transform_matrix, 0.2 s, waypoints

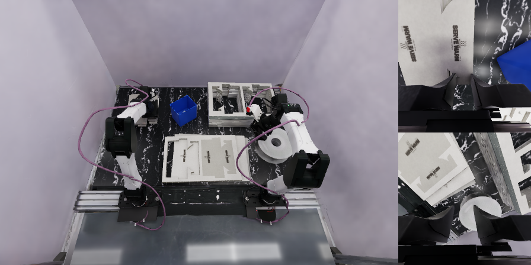R 286 -275 169, 24 40 -89, 85 -53 -1, 55. L 468 298 68, 54 6 -84, 9 -100 -2, 38. Camera -191 35 956, 52 -2 -85, 0 -100 2
right matrix: 0.473 0.848 0.238 0.286 0.749 -0.529 0.399 -0.275 0.464 -0.011 -0.886 0.169; gripper: 0.055
left matrix: 0.835 0.089 0.543 0.468 0.065 -0.996 0.063 0.298 0.547 -0.017 -0.837 0.068; gripper: 0.038

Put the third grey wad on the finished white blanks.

right matrix: 0.464 0.852 0.241 0.286 0.752 -0.523 0.402 -0.275 0.468 -0.005 -0.884 0.169; gripper: 0.054
left matrix: 0.790 0.080 0.608 0.488 0.068 -0.997 0.043 0.298 0.609 0.007 -0.793 0.066; gripper: 0.000
